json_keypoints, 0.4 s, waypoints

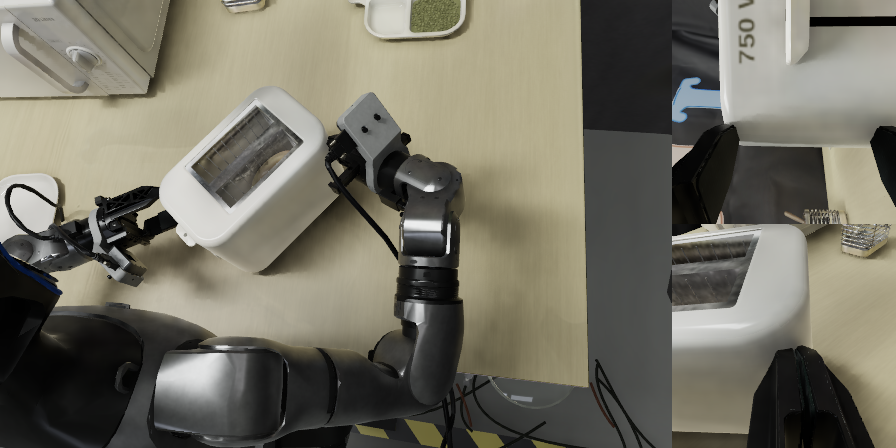R 298 -144 151, 47 82 -32, 83 -54 -17, 0. L 211 68 136, 44 -90 -1, -1 1 -100, 71. Camera 29 -298 713, 27 22 -94, 12 -97 -20
{"right": {"points": [241.3, -242.7, 189.7, 289.6, -138.7, 153.0, 306.1, -149.4, 149.6]}, "left": {"points": [157.8, 175.8, 137.3, 210.7, 68.7, 90.6, 211.2, 67.8, 181.4]}}

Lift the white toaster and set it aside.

{"right": {"points": [210.3, -234.4, 191.8, 253.0, -124.8, 165.9, 270.3, -134.2, 162.6]}, "left": {"points": [166.0, 183.4, 143.8, 212.2, 70.7, 102.7, 211.3, 74.5, 195.0]}}
